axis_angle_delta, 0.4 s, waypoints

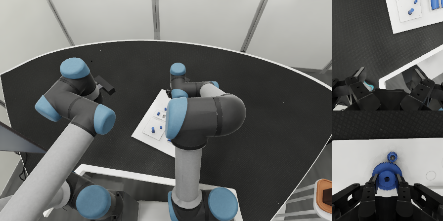R 582 -82 51, 0 0 -100, -46 -89 0, 31. L 328 246 327, 0 0 -100, -67 -75 0, 85. Camera -84 -46 1051, 52 2 -86, 2 -100 -2

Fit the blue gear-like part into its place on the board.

right position: -0.1 -0.1 -0.5; rotation: 0.17 0.91 -0.37 0.1; gripper: 0.0
left position: 0.0 0.0 0.0
